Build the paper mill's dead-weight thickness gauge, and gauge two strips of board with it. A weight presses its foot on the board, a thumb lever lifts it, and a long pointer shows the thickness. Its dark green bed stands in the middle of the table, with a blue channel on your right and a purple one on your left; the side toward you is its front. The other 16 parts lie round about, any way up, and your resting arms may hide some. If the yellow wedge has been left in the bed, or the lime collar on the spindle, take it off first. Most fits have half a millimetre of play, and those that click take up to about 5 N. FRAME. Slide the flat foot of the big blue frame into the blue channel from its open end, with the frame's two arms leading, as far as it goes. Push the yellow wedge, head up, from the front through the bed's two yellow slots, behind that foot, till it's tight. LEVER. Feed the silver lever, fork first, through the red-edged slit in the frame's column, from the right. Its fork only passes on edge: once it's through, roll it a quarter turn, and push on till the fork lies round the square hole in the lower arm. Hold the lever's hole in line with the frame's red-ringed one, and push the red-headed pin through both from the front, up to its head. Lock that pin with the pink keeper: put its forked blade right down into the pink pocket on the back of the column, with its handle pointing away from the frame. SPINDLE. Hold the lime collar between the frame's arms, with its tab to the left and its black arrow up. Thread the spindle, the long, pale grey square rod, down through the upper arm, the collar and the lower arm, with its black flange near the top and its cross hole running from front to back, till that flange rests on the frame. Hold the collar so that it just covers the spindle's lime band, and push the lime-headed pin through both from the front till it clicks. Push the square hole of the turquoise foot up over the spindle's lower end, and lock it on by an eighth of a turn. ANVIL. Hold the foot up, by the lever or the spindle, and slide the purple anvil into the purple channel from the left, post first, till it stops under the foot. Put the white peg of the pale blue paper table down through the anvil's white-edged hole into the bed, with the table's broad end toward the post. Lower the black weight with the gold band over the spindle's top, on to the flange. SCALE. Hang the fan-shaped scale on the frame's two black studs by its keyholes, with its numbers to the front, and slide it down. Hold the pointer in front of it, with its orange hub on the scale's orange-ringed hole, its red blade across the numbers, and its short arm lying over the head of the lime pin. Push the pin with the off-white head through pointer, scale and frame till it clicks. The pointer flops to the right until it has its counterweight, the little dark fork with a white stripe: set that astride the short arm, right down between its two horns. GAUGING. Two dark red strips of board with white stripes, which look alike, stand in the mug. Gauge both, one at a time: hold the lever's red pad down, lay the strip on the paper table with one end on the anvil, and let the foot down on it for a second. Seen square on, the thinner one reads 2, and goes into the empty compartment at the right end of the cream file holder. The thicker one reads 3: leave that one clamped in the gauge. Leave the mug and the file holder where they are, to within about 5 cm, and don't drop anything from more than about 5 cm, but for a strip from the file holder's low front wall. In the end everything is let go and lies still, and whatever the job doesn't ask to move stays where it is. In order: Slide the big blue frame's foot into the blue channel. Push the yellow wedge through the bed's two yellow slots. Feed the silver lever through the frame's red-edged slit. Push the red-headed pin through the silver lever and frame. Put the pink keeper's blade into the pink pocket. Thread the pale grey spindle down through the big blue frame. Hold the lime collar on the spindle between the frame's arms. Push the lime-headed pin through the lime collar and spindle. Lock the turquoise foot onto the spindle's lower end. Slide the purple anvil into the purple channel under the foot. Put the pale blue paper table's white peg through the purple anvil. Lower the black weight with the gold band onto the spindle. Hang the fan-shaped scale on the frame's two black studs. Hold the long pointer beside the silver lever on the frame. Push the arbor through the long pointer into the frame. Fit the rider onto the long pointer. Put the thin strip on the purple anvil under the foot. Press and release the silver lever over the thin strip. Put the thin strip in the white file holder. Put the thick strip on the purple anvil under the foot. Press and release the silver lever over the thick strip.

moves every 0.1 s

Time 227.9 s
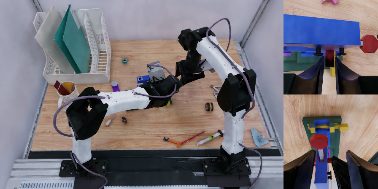C558 R542693389502600492516492402052 L522701391500553585596475516014

R496481513504502501500 L499498501
R494490517505502502500
R495500515502503501500
R496506513501503500500
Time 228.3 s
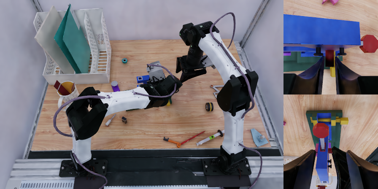C558 R541687390500600496516496401052 L522701391500553585596475516014

R496507513501503500500
R497507512501503500500
R497506512501503500500
R497506512502503500500
